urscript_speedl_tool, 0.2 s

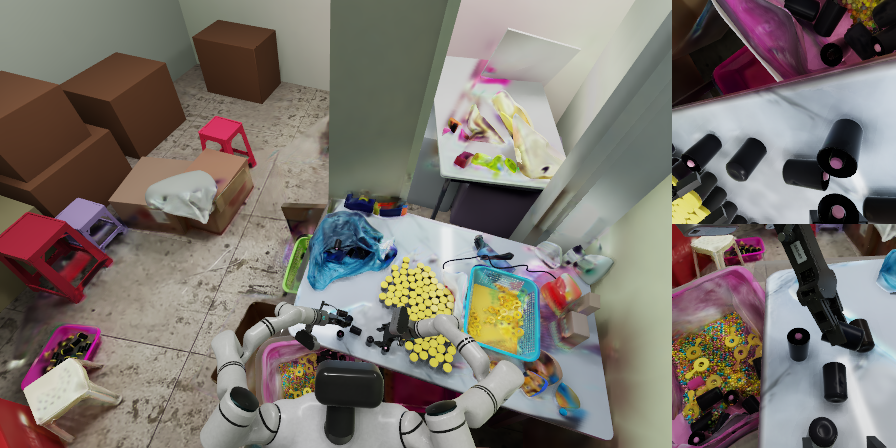R 204 1246 460, -56 81 17, 31 1 95, 49. L 76 1258 522, 64 74 22, -68 41 61, 28. Camera 1328, 2 78 63, 100 -3 0

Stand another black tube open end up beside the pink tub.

speedl(in_tool([0.052, 0.019, 0.025, -0.04, -0.09, 0.06]), a=5) # right
rq_move(56) # right
speedl(in_tool([0.040, 0.035, -0.079, 0.10, 0.01, -0.72]), a=5) # left
rq_move(254) # left
